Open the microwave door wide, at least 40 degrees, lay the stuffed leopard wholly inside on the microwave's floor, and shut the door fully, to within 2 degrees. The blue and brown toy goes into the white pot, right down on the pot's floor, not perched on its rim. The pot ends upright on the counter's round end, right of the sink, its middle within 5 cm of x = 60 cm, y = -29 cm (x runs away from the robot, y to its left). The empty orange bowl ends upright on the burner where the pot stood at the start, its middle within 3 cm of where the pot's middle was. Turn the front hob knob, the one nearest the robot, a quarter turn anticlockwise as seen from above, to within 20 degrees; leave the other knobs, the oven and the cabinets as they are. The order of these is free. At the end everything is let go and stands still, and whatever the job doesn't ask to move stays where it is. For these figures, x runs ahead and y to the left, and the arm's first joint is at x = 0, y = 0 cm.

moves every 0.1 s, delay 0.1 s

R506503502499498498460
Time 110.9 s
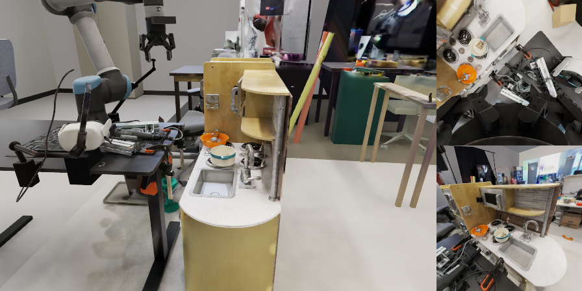C523 R438527542502600501424502435085

R513505504498497497460
R530512510495492493460
R546520515493488489490
R566528522490482485463
R581535528488478481477
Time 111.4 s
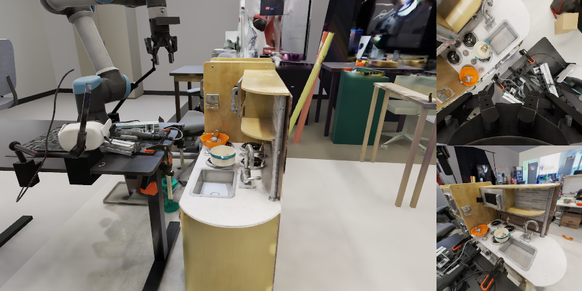C523 R445528543508600497428504431052

R592539533486475478490
R598542536485473476491
R600543537484472475500
R601544538483471474500
R600545537484472475500
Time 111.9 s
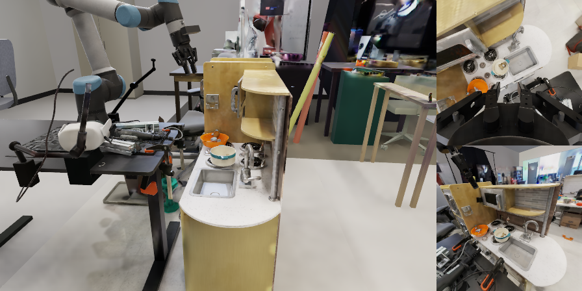C523 R473539552533594488449507414036

R598545537484473476500
R590546531486477480500
R582547526488480483500
R566545517492486488500
R553542510494490492500
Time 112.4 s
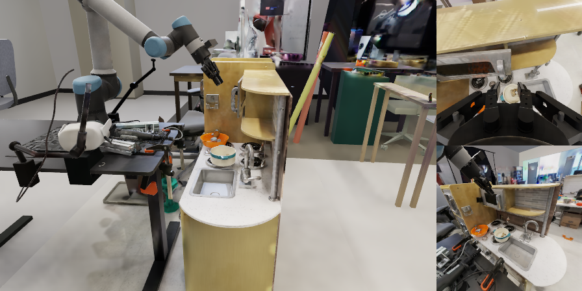C523 R504553562559580487477502403036

R537534505497494495500
R526527502498497498500
R516519501
R509512501
R504507501
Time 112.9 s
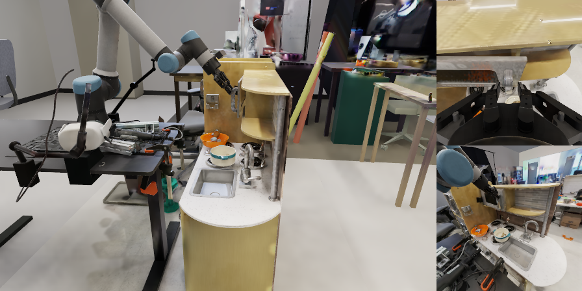C523 R513561563563577488481500402036

R502504501
R500503501
R500502501
hold
hold
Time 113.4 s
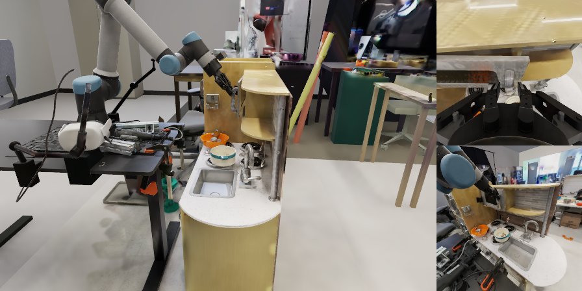C523 R514562564563577488481500402036

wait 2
R502502499
R504505499
R506508498500499500487
R508510497500499499487
R506508498500499499484
R505505498500500499484
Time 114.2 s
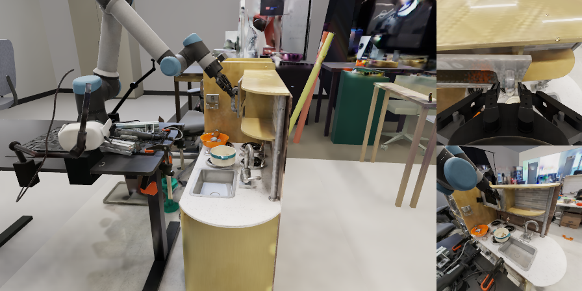C523 R515564564563577488482499402031

R503503498500500500473
R501501498501500500477
R497500500501502500479
R492501502501504500480
R481501507501508500482
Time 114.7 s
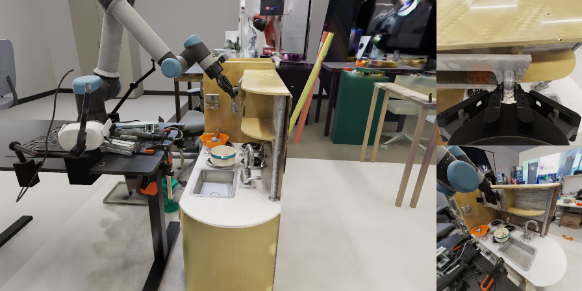C523 R516565563563577488482499402018

R471501512500513500482
R458501518500518500482
R448501524500523500490
R442501531501526500490
R438501536501528500490
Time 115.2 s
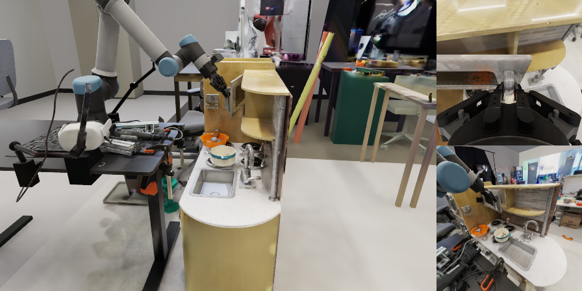C523 R507565566561576478467499406018

R438501541501529500490
R439501545501529500490
R442501549501529500490
R445501553501529500490
R451501551500527500490
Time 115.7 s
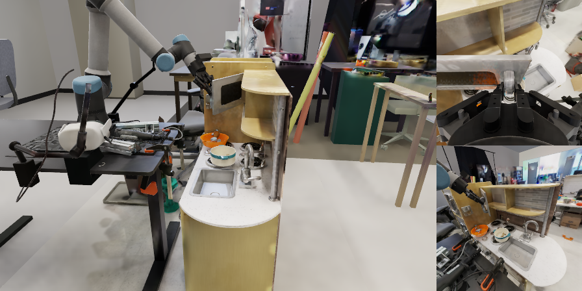C523 R489565577551577461440500420018

R457501549500524500490
R467501540500519500490
R475501532500515500490
R484501521500509500526
R490501513500506500526
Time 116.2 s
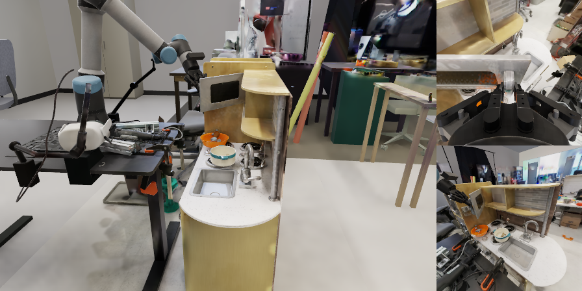C523 R477565590541576450423500436018

R494501507500503500526
R497501503500502500526
R498500501500501500522
R499500500500500500507
hold
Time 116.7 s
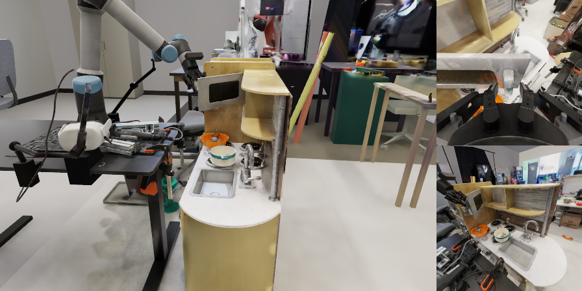C523 R475565592539576449421500439044

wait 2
R496498504501500501500
R493496508502500502500
R484494521504499503500
R477491533505498503500
R468496538510497504486
R462501539514497504486
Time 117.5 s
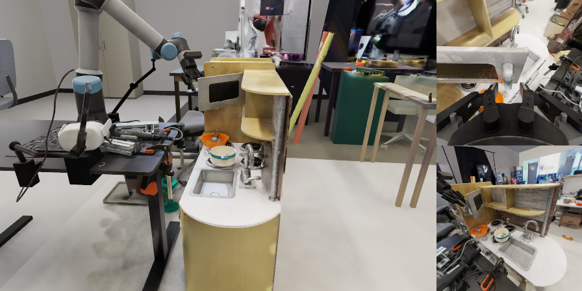C523 R472564596538578451421499439044

R461515518523499504486
R461528497531501504490
R464542467541506505500
R467550444549510505500
R475556430551513505500
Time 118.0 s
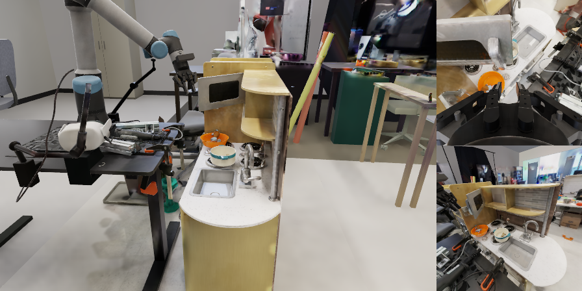C523 R461570599533590472421511440030

R482558424550515505500
R499560427541517505500
R514562431531519507500
R535566439517520509500
R550570445507521512500
